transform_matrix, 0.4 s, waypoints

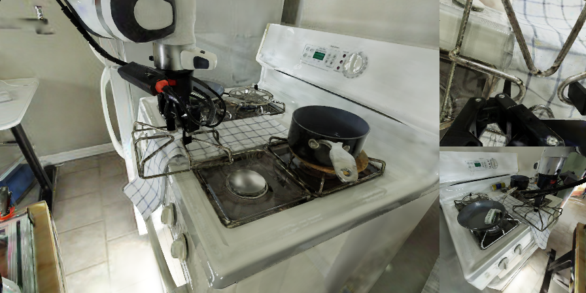R 448 85 58, -2 0 -100, -10 99 0, 69. Camera 224 -375 348, 52 67 -53, 81 -59 4
matrix: -0.994 -0.105 -0.019 0.448 -0.105 0.994 -0.005 0.085 0.019 -0.003 -1.000 0.058; gripper: 0.069

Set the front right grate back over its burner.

matrix: -0.991 -0.131 -0.004 0.444 -0.131 0.991 0.001 -0.030 0.004 0.002 -1.000 0.093; gripper: 0.029
